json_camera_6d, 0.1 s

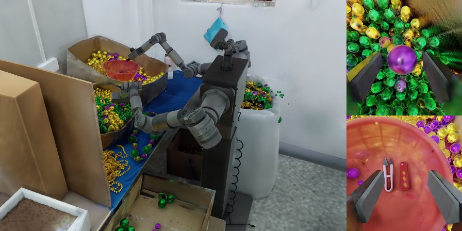R -317 -415 2353, -65 32 69, 51 -48 71, 44. L -336 -78 2122, -21 29 93, 97 -2 22, 42. Camera 1258, 0 -83 -56
{"right": {"position": [-0.317, -0.415, 2.353], "rotation": [-0.559, -0.815, -0.153, 0.513, -0.484, 0.709], "gripper": 0.044}, "left": {"position": [-0.336, -0.078, 2.122], "rotation": [-0.084, -0.956, 0.280, 0.975, -0.021, 0.223], "gripper": 0.042}}

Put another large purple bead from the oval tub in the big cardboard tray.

{"right": {"position": [-0.317, -0.415, 2.353], "rotation": [-0.558, -0.815, -0.152, 0.513, -0.484, 0.709], "gripper": 0.043}, "left": {"position": [-0.336, -0.078, 2.122], "rotation": [-0.085, -0.958, 0.273, 0.975, -0.023, 0.221], "gripper": 0.035}}
